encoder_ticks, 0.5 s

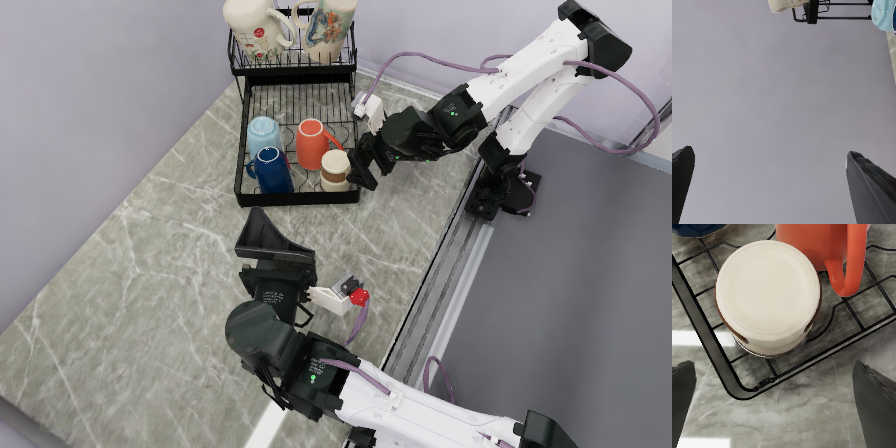R joints 47 69 37 -12 40 29, 268 -141 138, 85 0 -52, 2 -100 3, 86. L joints 4 49 35 9 71 93, 267 173 324, 36 -93 -3, -2 2 -100, 86. Camera 32 390 862, 25 -44 -86, -88 -47 -1
2588,2828,2472,1913,2498,2373,86,2089,2602,2445,2156,2861,3104,86

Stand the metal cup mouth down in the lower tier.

2588,2817,2491,1898,2507,2379,87,2089,2602,2445,2156,2861,3104,87
